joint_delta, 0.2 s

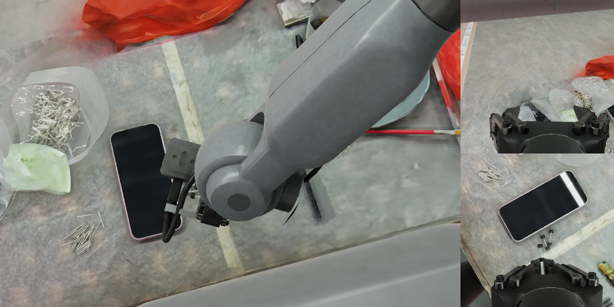R joints 31 71 -109 120 119 -22 38, 254 -30 47, 6 13 -99, 87 -48 -1, 7. L joints 117 -70 -71 -136 -24 34 31, 291 331 220, 77 -21 -60, -25 -97 2, 89. Camera 110 -20 1092, 19 -5 -98, -26 -97 0

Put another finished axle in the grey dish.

R510488491503487491488493
